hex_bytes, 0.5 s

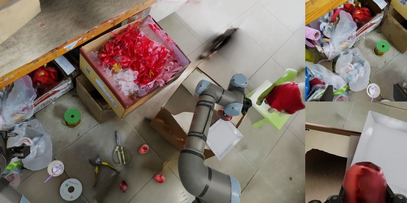R 715 1110 471, 29 94 -17, -49 0 -87, 56. L -279 923 188, -5 88 48, 99 0 11, 87. Camera 1525, 23 89 40, 97 -25 0

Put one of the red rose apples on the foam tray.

84B8F58B476F81E98CD3980080080080080080000C
